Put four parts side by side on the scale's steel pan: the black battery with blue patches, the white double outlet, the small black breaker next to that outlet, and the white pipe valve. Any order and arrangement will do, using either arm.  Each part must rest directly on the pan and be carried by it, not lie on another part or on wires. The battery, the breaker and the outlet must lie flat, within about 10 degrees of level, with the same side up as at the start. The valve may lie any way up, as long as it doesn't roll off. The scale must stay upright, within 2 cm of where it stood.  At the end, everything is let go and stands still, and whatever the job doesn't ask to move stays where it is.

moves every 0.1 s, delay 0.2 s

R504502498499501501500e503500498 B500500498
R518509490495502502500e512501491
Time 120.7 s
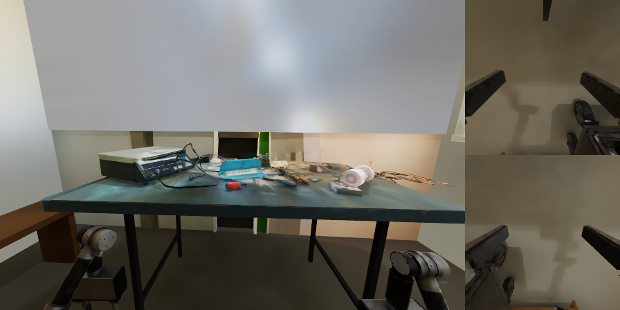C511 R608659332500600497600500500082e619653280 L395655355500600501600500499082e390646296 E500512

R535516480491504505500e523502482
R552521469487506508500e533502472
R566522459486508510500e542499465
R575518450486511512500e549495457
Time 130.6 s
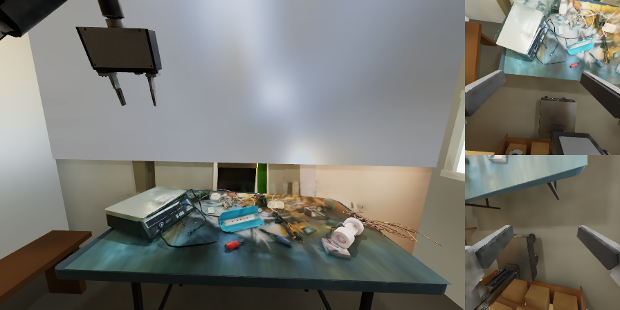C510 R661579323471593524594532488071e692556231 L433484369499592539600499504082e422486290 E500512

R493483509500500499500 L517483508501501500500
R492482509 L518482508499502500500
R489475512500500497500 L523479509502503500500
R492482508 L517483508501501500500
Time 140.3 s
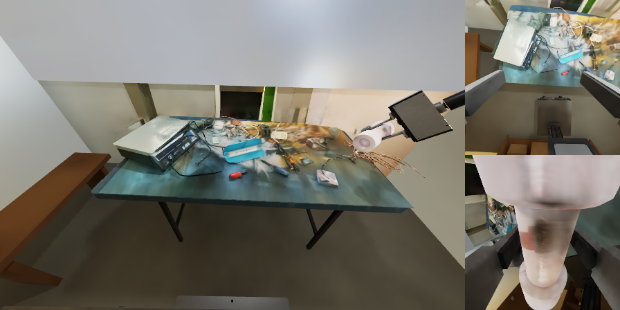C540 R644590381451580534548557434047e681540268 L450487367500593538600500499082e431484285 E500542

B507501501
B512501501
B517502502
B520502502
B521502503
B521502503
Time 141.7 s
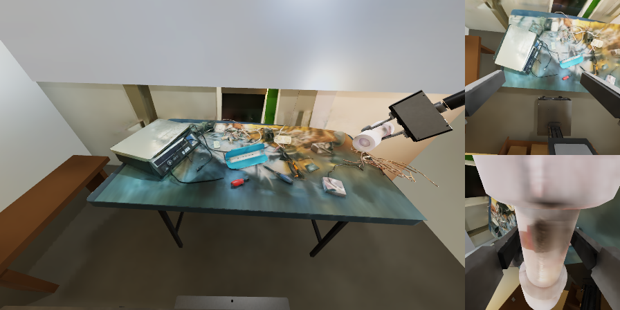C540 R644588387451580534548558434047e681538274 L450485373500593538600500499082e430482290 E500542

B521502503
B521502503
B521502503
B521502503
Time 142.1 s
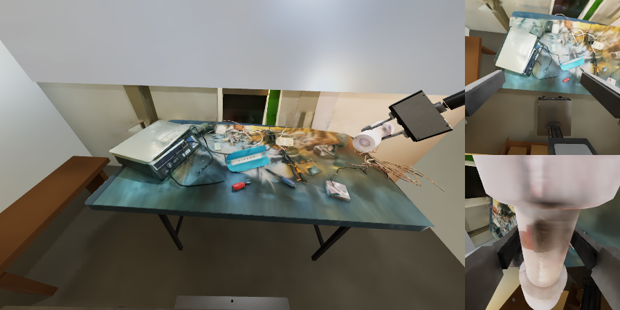C541 R646592392450580533549558435047e685542279 L452490374500593538600500501082e434487291 E500542

B521502503
B521502503
B521502504
B521502504
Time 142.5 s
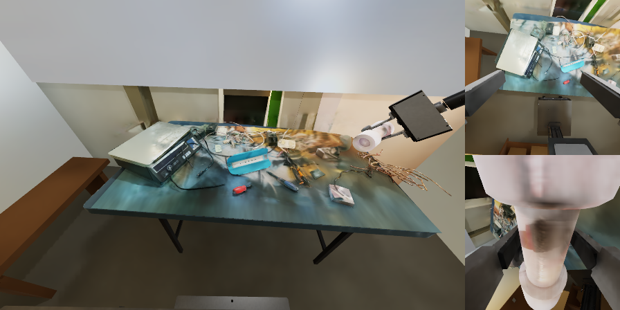C541 R644589389450580534548558434047e682539276 L450486374500593538600500499082e431483291 E500542

B521502503
B521502503
B521502503
B521502503
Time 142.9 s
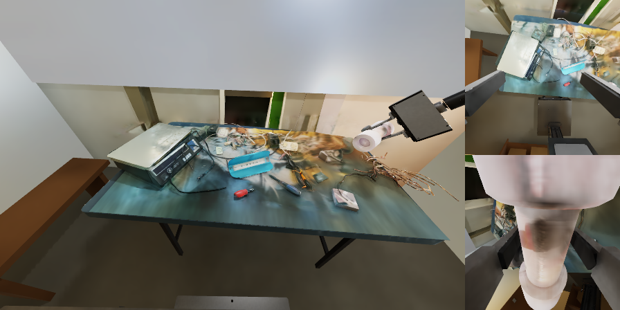C540 R643589388450580533549558434047e681539276 L449487372500593538600500500082e430484289 E500542

B521502503
B521502503
B521502503
B521502503
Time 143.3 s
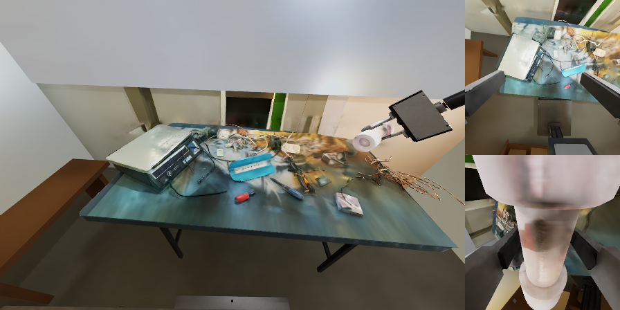C540 R644591388450580533548558434047e681541275 L449489372500593538600500500082e431485290 E500542

B521502503
B521502504
B521502504
B520502503
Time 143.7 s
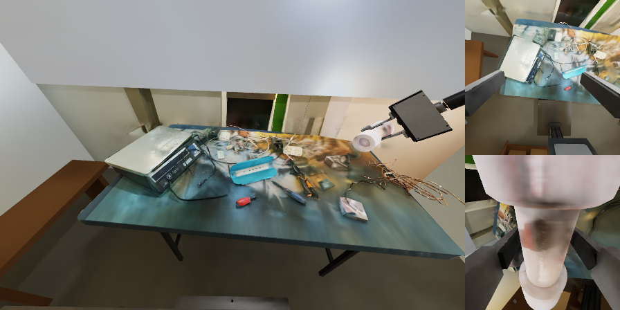C540 R647589387451580534548558434047e683539274 L452486374501593538600500499082e433483291 E500542

B521502503
B521502503
B521502503
B521502503
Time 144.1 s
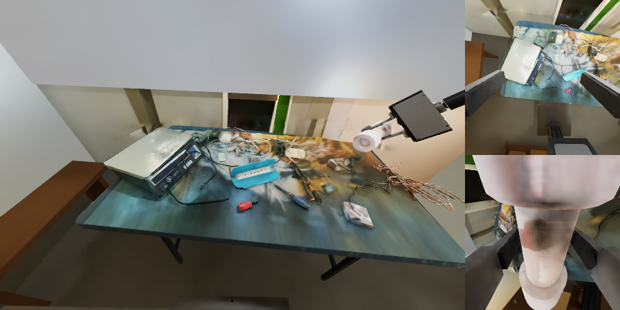C541 R644590389451580534548558434047e681540276 L450488374500593538600500499082e431485292 E500542

B521502504
B521502503
B521502503
B521502503
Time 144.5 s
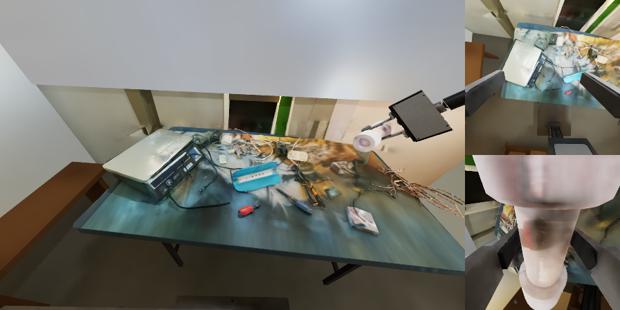C540 R643590387451580534548558434047e680540274 L449487372500593538600500499082e430484289 E500542

B521501503
B521501503
B521501503
B521502504
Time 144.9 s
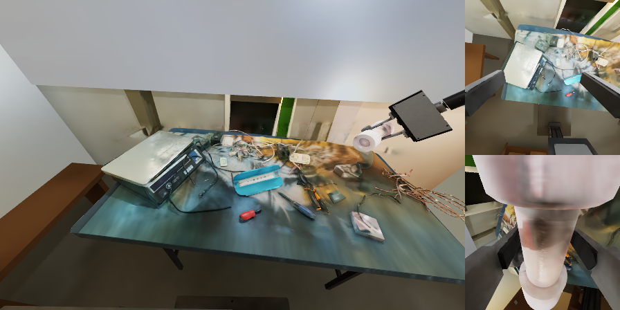C541 R642591386451580534548558434047e679541272 L448488371500593538600500499082e428485288 E500542

B521502503
B521502503
B521502503
B521502503
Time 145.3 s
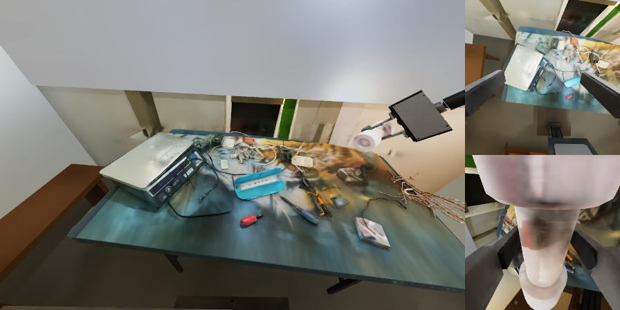C540 R644588386450580534548558434047e681538273 L450486371500593538600500499082e431483289 E500542

B521502504
B521502504
B521502503
B521502503
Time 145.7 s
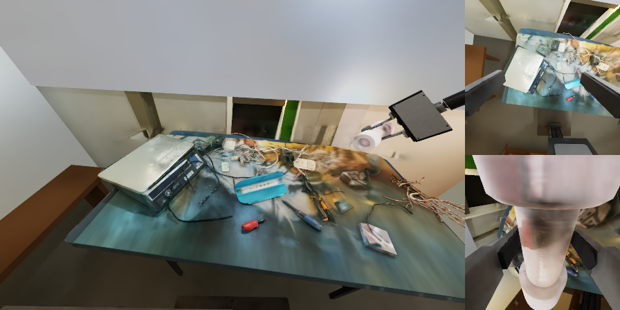C541 R644592384451580534548558434047e682542271 L450489369500593538600500499082e431486286 E500542

B521502503
B521502503
B521502503
B521502503
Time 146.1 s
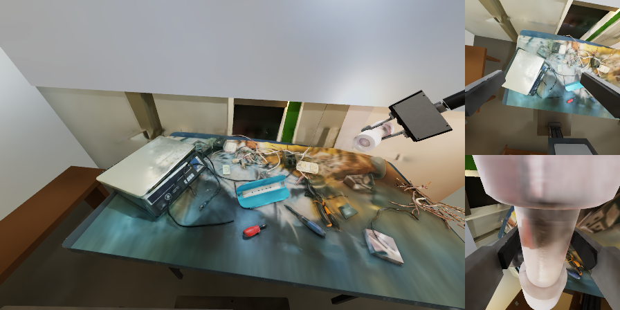C541 R645595385451580534548558434047e682545272 L451493371500593538600500499082e432490288 E500542

B521502503
B521502504
B521502504
B521502503
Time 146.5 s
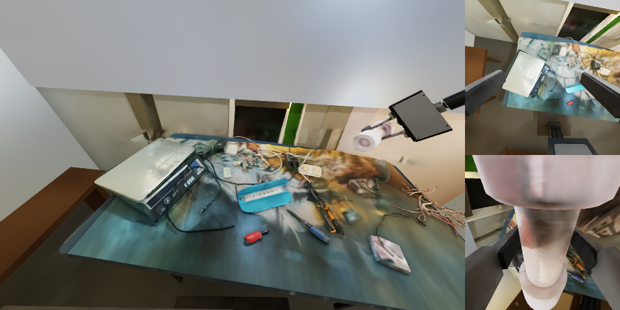C540 R645588385450580533549558435047e683538272 L451486368500593538600500500082e433483285 E500542

B521502503
B521502503
B521501503
B521501503
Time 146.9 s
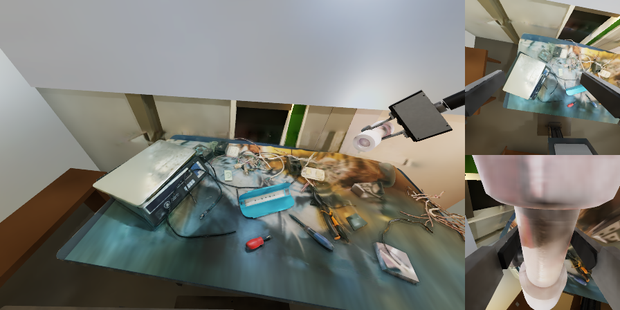C540 R647589389450580534548558434047e685539276 L453487374500593538600500499082e434483291 E500542

B521501503
B521502503
B521502503
B521502504
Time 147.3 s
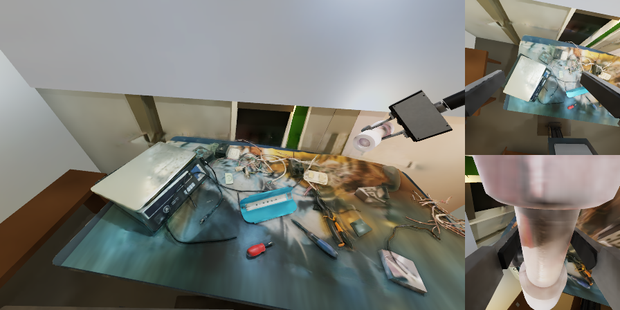C541 R644587387450580533549558435047e683537274 L450485369500593538600500500082e432482286 E500542

B521502504
B521502503
B521502503
B521502503
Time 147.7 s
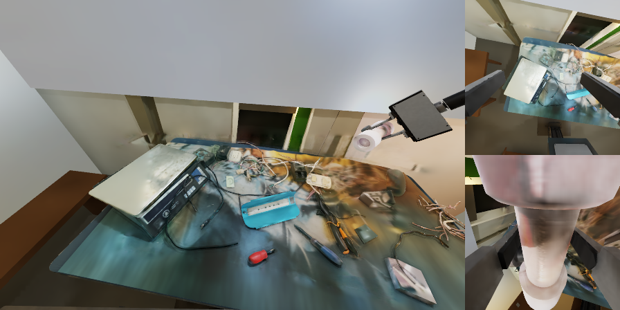C540 R645589387450580534548558434047e682539274 L450487372500593538600500499082e431484289 E500542

B521502503
B521502503
B521502503
B521502504
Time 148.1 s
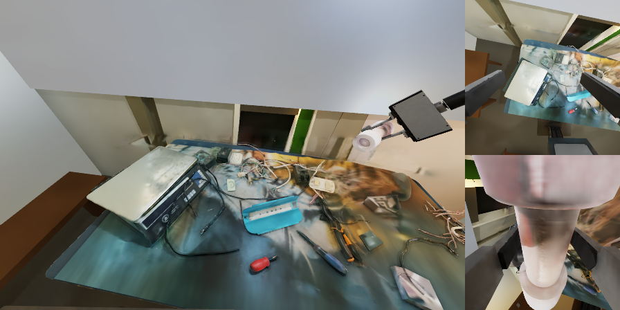C541 R643590387451580534548558434047e680540274 L448488372500593538600500499082e429485289 E500542

B521502503
B521502503
B521501503
B521501503
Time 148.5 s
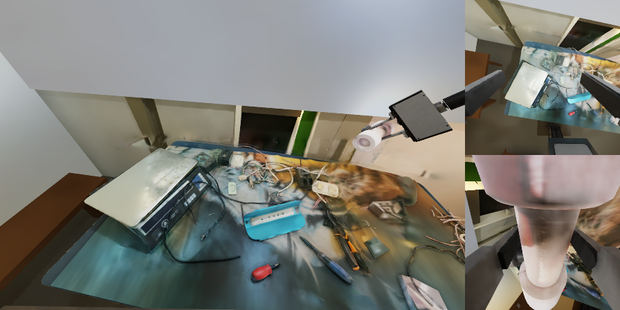C540 R643589386450580534548558434047e680539273 L449487371500593538600500500082e430484288 E500542

B521501503
B521502503
B521502503
B521502503
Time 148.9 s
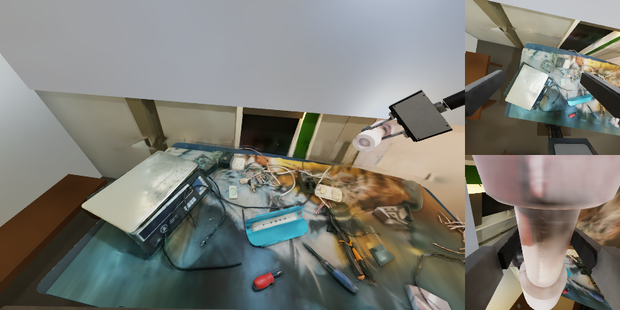C541 R645591387450580533549558434047e683541274 L451489371500593538600500500082e432486289 E500542

B521502504
B521502504
B521502504
B521502503
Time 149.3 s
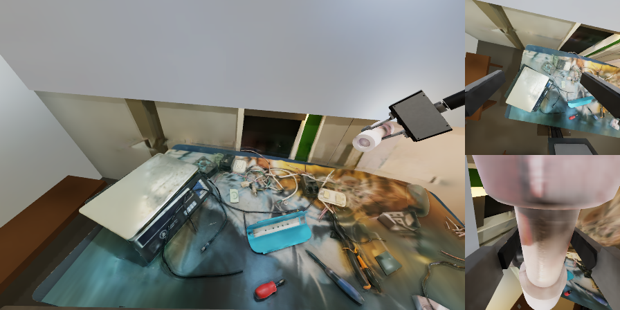C541 R647589389450580534548558434047e684539276 L452487374500593538600500500082e434484291 E500542

B521502503
B521502503
B521501503
B521501503
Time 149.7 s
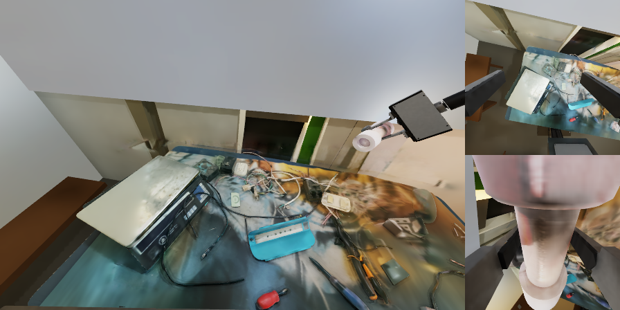C541 R643589386450580533549558435047e682539274 L449487369500593538600500501082e431484286 E500542

B521501503
B521502503
B521502503
B521502503
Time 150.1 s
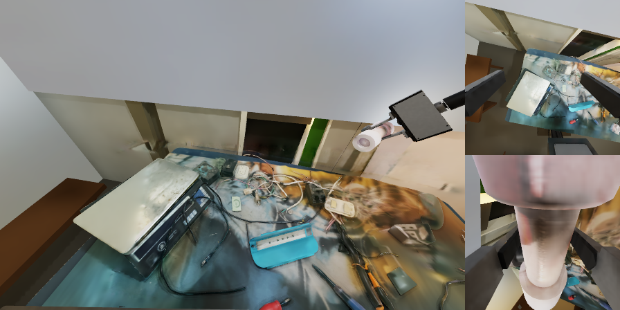C540 R646588389450580533549558435047e684538276 L452486372500593538600500501082e434483289 E500542

B521502503
B521502503
B521502503
B516501503
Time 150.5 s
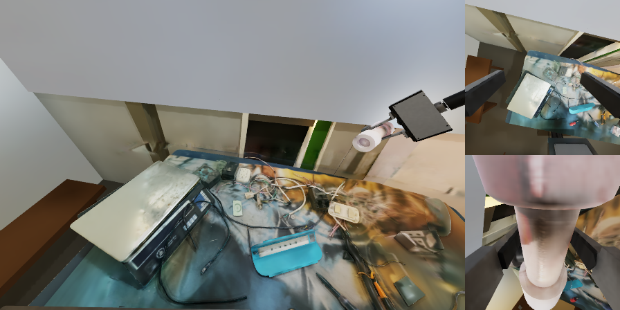C541 R643587385450580533549558434047e682537272 L449485369500593538600500500082e431482286 E500542

B511501502
B506501501
hold
hold
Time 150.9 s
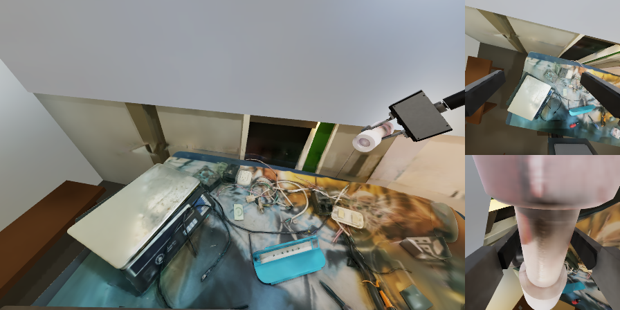C541 R643590387450580533549558434047e681541274 L449488370500593538600500500082e431485287 E500542

hold
L502509507499500500500e500502504
L509536523496500501500e501510512
L519574540491501502500e503519522
L528610548488503504500e506530531
L533638546487504506500e503536534
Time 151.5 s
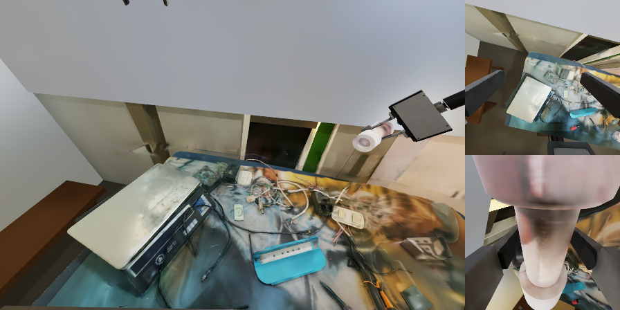C541 R644590387450580533549558434047e682540274 L452499378499594534600501500082e431488292 E500542

L545658529485508504500e503543537
L529597511490506502500e503528523
L532598497491508502500e503530521
L549633489491511501500e501540526
